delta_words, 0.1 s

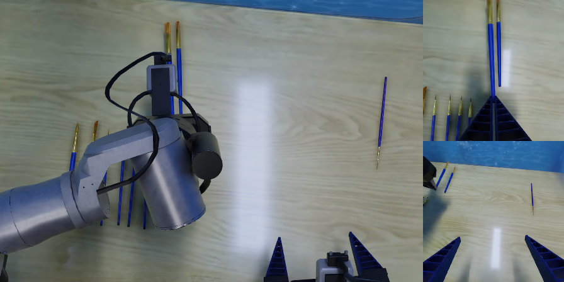R 153 848 -16, -5 57 82, 100 -1 7, 103. L -64 925 175, -3 90 43, 100 0 6, 5. Camera 971, 0 99 15, 100 0 0

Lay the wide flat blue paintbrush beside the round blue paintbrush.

R right 12 down 5 away 16 tipnear 4 cw 7 tipleft 8 close 41 L left 24 up 7 near 18 tipaway 0 close 5
